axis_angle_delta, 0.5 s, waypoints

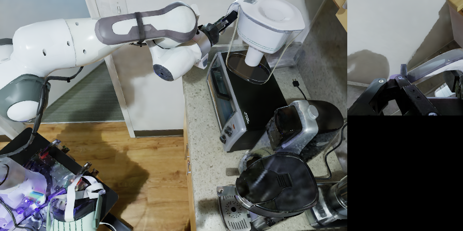R 816 -397 419, 99 -13 1, -9 -60 79, 55. Camera 96 -637 937, 45 29 -84, 55 -84 0

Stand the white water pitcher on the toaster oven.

position: 0.3 -3.7 -1.7; rotation: -0.09 -0.01 -1.00 9.9; gripper: 5.5
